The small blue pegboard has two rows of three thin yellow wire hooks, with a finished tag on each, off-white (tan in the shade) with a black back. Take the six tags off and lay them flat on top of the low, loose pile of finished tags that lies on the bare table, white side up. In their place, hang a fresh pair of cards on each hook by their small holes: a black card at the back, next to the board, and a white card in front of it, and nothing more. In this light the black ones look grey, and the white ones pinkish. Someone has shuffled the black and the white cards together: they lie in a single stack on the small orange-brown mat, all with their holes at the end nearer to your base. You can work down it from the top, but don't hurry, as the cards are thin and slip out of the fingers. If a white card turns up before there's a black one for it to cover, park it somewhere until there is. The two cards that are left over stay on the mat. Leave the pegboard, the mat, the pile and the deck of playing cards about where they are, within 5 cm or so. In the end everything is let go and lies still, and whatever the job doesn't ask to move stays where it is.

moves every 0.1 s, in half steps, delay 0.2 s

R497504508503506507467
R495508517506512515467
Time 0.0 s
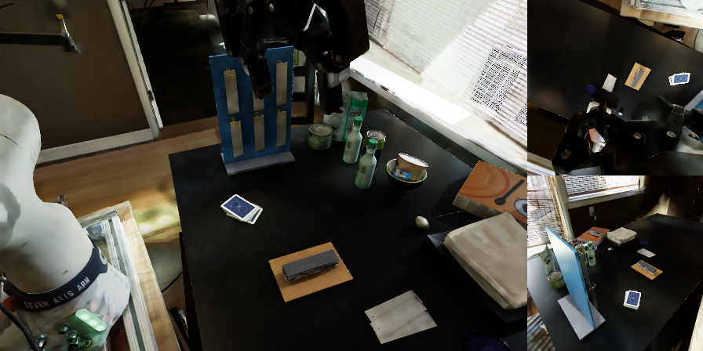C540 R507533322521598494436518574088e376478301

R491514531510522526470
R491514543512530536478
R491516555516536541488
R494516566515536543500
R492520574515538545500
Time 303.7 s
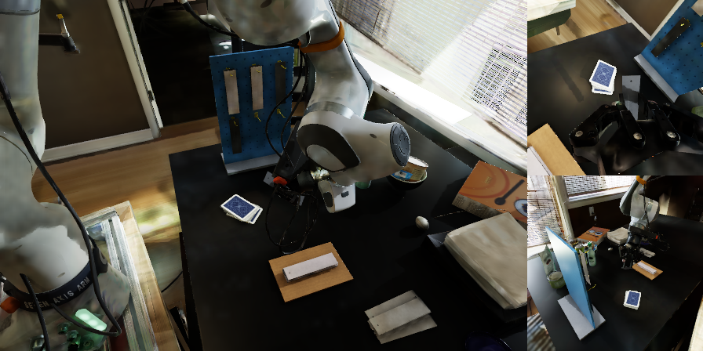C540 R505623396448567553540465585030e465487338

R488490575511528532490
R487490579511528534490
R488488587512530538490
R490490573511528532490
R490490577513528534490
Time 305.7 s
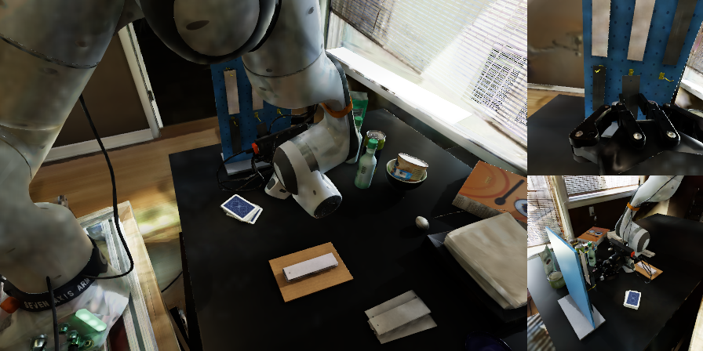C540 R496616442462507592592488538030e480505341

R495498521504514525490
R493500519502514523490
R494502511501510520490
R493504505497506516490
R496502501498504514490
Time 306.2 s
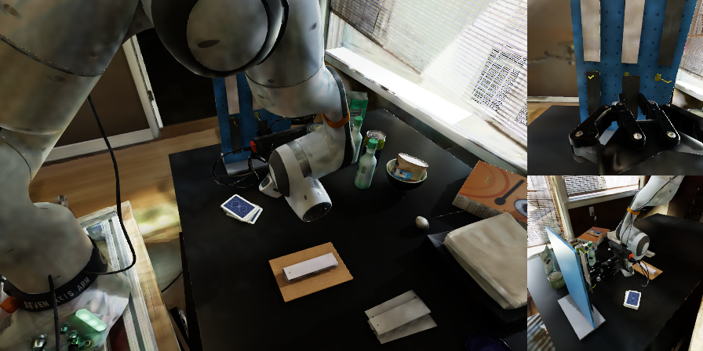C540 R496615445468501595595494532030e482507341

R496502499496504512490
R496500501496504512490
R496502501496504512490
R494502501496504510490
R494502499497502506490
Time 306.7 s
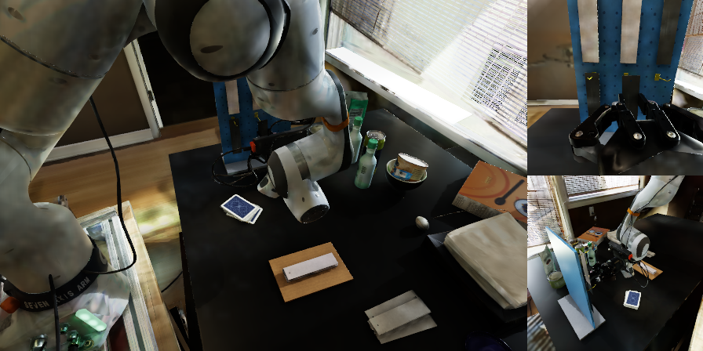C540 R496615445469499595595496531030e482508341

R496502497
hold
hold
hold
hold
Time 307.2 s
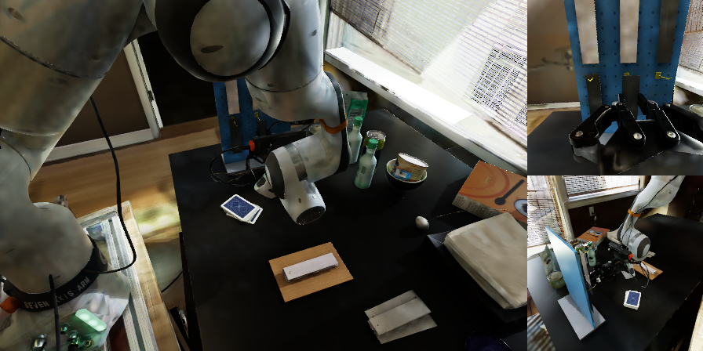C540 R495616445470499595595500530030e482508341

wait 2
R500498502
R499496504
R499496506
R499498506
R497500506
R497500506
R497502506
R497502506
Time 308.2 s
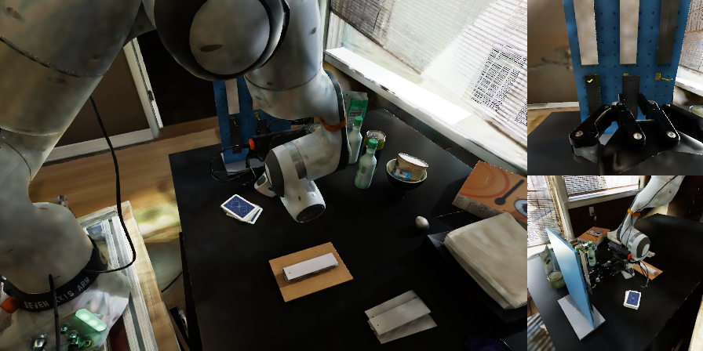C540 R495615446470499595595500530030e482508341

R497502506
R497502508
R497502508
R497504508
R497506508
R496506510
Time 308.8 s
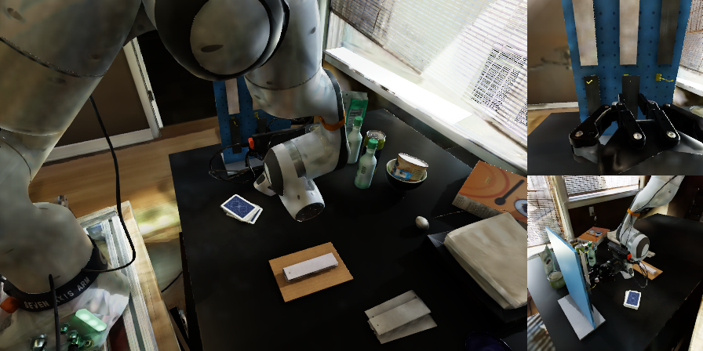C540 R495615447471499596596500529030e482508341

R496508512
R494510511
R496510512
R497508508
R499508508
R499508506
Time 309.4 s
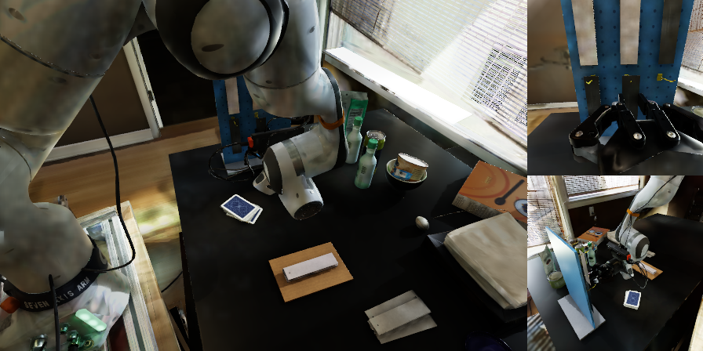C540 R495615448471500596596500529030e482508342

R499508506
R499508506
R501506506
R501506504
R504504503
R504504501
R505502497
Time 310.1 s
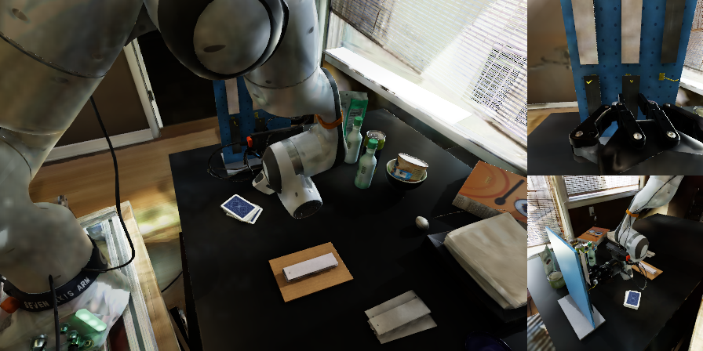C540 R494616449470500595595500530030e482508342

R503500496
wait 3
R502502502500502500490
R503504507
R500504514
R497504520
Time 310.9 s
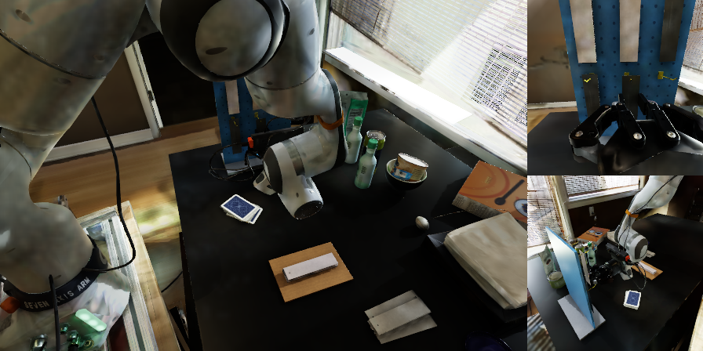C540 R495616449470500596596500530030e482509343

R496504524
R496504526
R494504527
R494504527
R492504527
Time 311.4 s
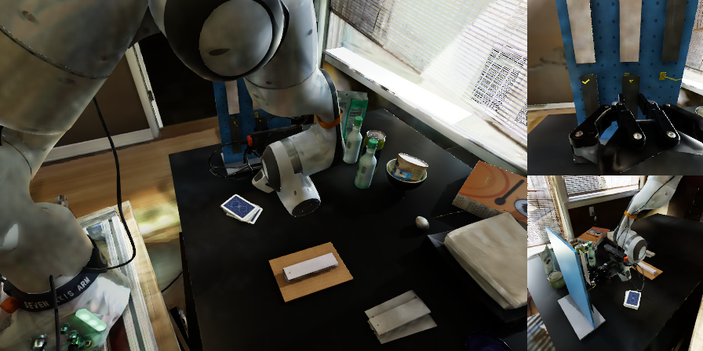C540 R494616452471499596596500529030e482509345

R492502527
R490502523
R491502519
R494502513
R498502510
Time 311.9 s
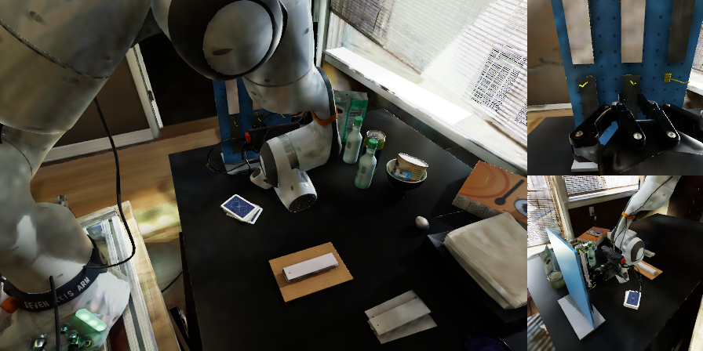C540 R492616456470499596596501530030e482510347

R499502508
R499502506
R499502506500500498514
R499502506500500498511
R499502506500500498511
